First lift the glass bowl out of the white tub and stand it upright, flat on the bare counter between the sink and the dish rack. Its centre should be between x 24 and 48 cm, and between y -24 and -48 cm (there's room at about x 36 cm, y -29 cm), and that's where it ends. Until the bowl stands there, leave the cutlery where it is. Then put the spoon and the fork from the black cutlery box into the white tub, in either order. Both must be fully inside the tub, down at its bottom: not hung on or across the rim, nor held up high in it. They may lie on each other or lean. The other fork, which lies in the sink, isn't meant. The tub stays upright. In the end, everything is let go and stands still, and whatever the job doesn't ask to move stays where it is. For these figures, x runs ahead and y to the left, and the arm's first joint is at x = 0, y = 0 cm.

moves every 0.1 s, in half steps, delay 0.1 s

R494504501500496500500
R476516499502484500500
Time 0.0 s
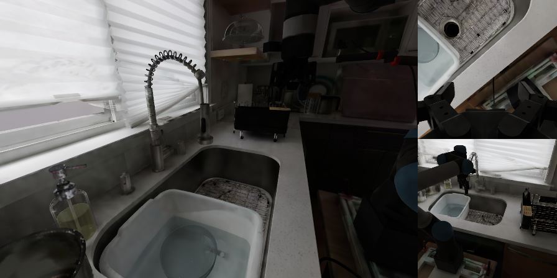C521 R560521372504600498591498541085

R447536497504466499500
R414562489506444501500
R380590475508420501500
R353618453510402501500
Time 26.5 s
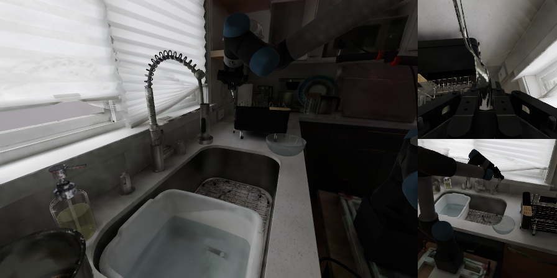C521 R527519441504568573405480524009

R504592300466506535491
R519606274460510535491
R535616257456514534491
R533594304465512525491
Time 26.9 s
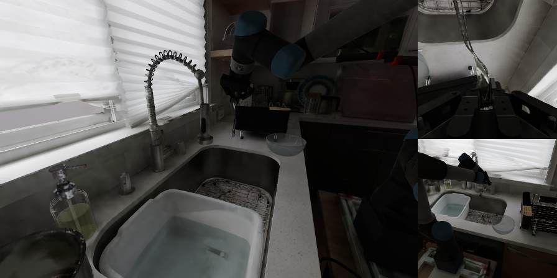C521 R528531414495579561410470532009

R547604288461516525491
R561608284458520522491
R572614275456524520491
R562590323466518515491
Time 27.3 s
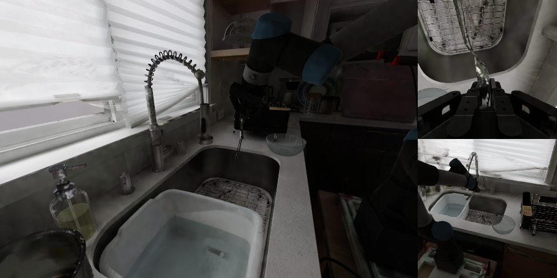C521 R533542393491587549415467542009

R565586332467518512491
R564578353471518510491
R560570369473516508491
R551556397478514505491
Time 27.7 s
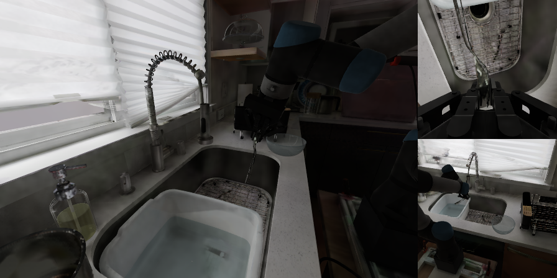C521 R540552373490592538421469553009

R537540429484508502491
R522526455490504501491
R515516474
R508510485
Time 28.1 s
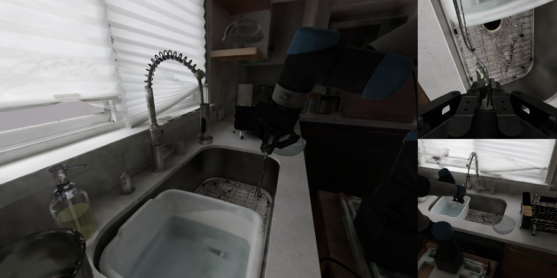C521 R544556365490594532423472558009

R505506489
R505504493
R503504494
R503502496
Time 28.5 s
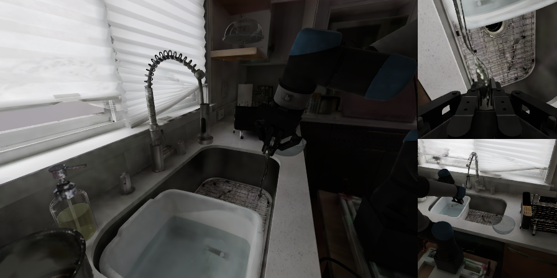C521 R545556365490594532423472558009

hold
hold
hold
hold
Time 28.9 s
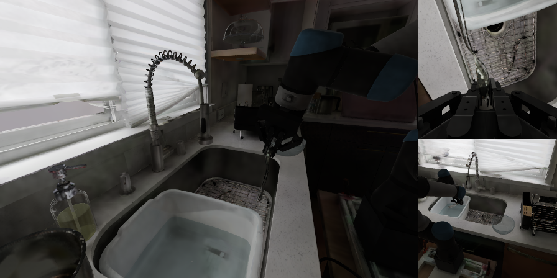C521 R545557364490594532423472558009

hold
R492502503
R474512501498504500491
R448526501492506501491
R413544497488510502491
R382570493482514502491
R353598487478518503491
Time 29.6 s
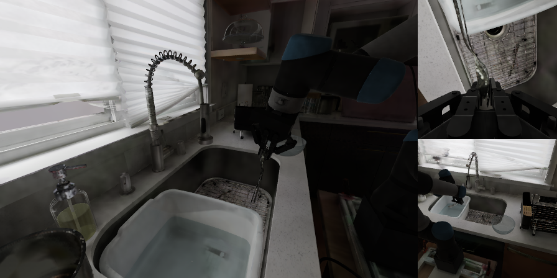C521 R537562364491596528425475562009

R334632477474520501491
R322666467472524500491
R321698455471526498491
R362662461477520497491
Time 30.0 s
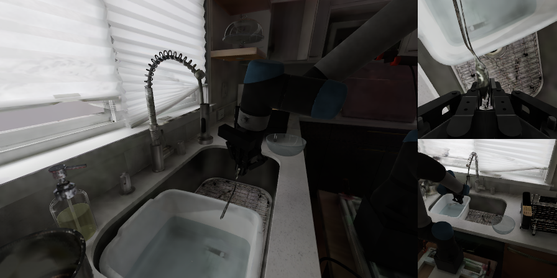C521 R519577361493598519431481570009

R373682452477520497491
R386698442479520495491
R393720433477522495491
R418678444483518496491
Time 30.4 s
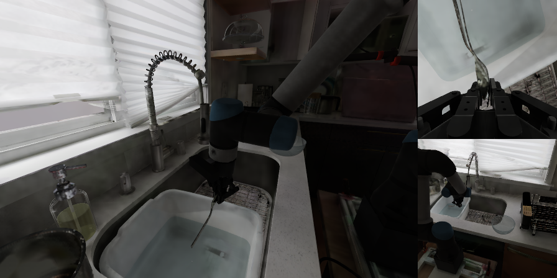C521 R502602354496600509438491578009

R432680440483518494491
R448670442485516494491
R459658445487514494491
R470628455489512495491
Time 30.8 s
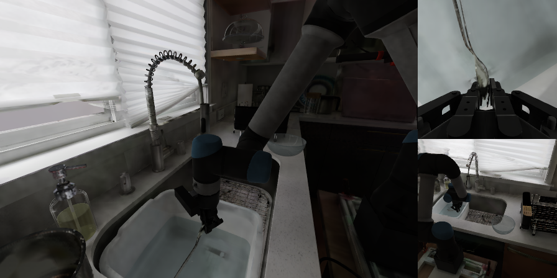C521 R496620348499600503442497582009

R480590468494508497491
R488554481496506499491
R493530491
R496514497
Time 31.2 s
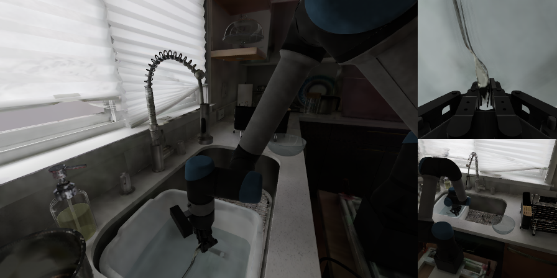C521 R494631344500600500445500584009

R496508499
R496504499
R496502501
hold
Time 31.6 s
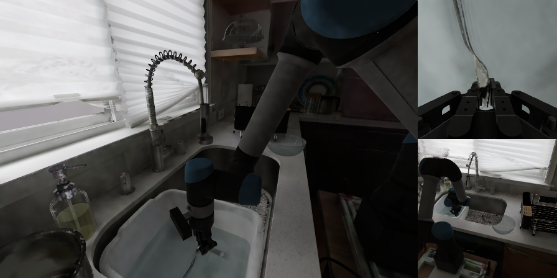C521 R494632344500600500446500584009

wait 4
R504510501
R505520505
R507530507
R509538509
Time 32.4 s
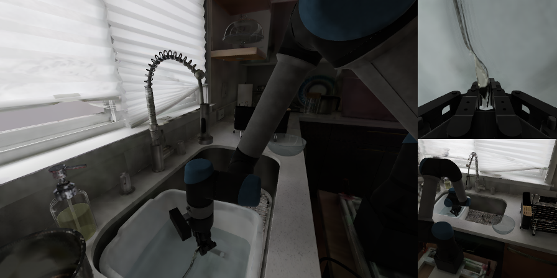C521 R494633344500600500446500584009

R511540511
R511542511
R511540511500500500492
R509540509500500500492
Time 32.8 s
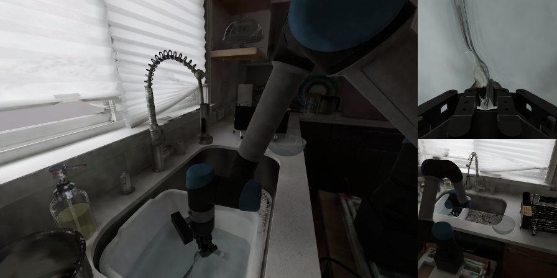C521 R494638345500600500445500584008

R509530507500500500528
R507520505500500500528
R507512505500500498528
R504506503500500498528
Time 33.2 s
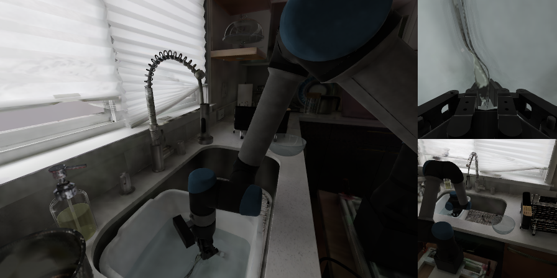C521 R495641345500600500445500584024

R504504503500500498519
R502502504500500500505
R502472502
R500444502
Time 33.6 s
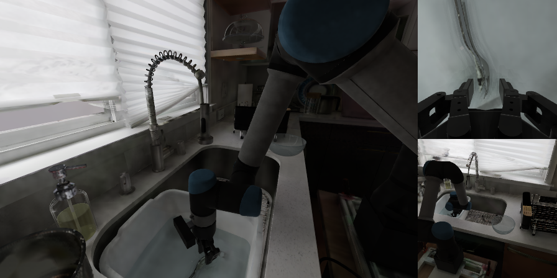C521 R495640346500600500445500584036

R501404496
R503372490
R504348483
R505332479
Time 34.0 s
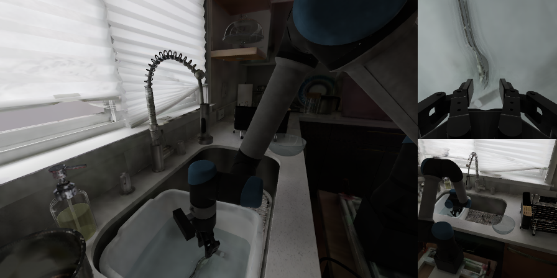C521 R495630346500600500445500584036

R505324475500500500514
R505320473500500500514
R505360477500500500531
R505360479500500500531
